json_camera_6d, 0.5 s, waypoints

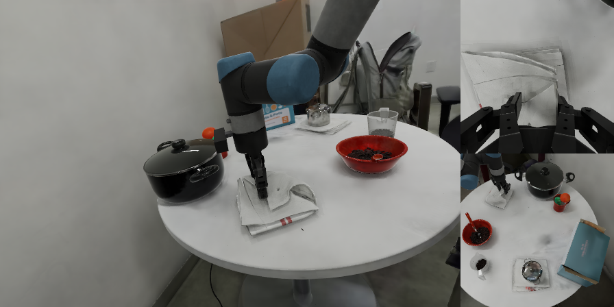R 74 82 553, 22 89 39, -7 -38 92, 41. Camera 361, -22 -89 -40
{"arm": {"position": [0.074, 0.082, 0.553], "rotation": [-0.972, 0.234, 0.021, -0.072, -0.384, 0.921], "gripper": 0.041}}

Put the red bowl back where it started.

{"arm": {"position": [0.060, 0.029, 0.529], "rotation": [-0.973, 0.231, 0.020, -0.072, -0.383, 0.921], "gripper": 0.068}}
